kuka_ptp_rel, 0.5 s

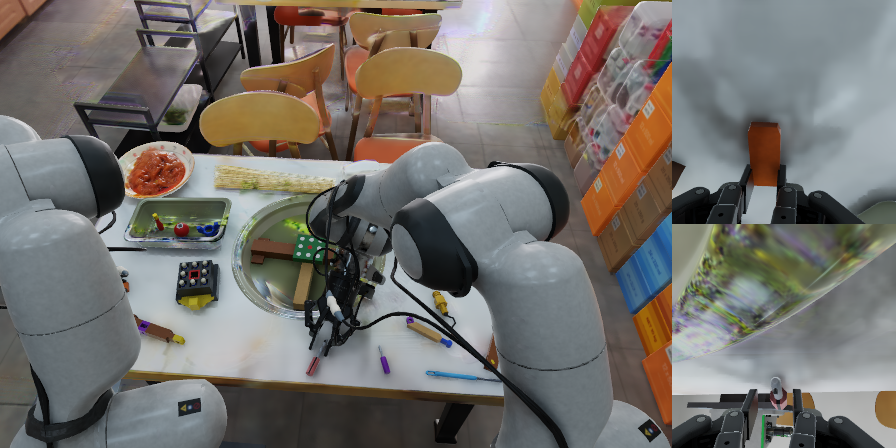R joints 30 39 -1 -114 42 102 19, 279 66 20, -79 29 -54, -34 -94 -1, 33. L joints 19 31 29 -122 -52 121 -28, 399 572 17, 19 -46 -87, 92 39 -1, 24. Camera -120 -2 952, 63 5 -78, 8 -100 0

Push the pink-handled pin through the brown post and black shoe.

R: PTP_REL {A1 -0.03, A2 0.12, A3 0.06, A4 0.13, A5 -0.06, A6 -0.05, A7 -0.02}
R: GRIP(30.2)
L: GRIP(0.0)
